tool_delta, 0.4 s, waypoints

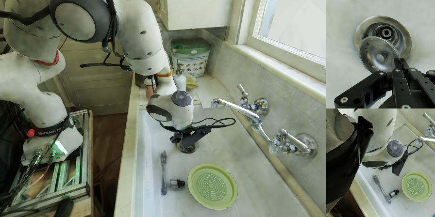R 67 629 591, 6 95 32, -83 22 -51, 5. Camera 509, -3 58 81, 100 5 0

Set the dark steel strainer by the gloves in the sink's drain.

R505503521505502498495
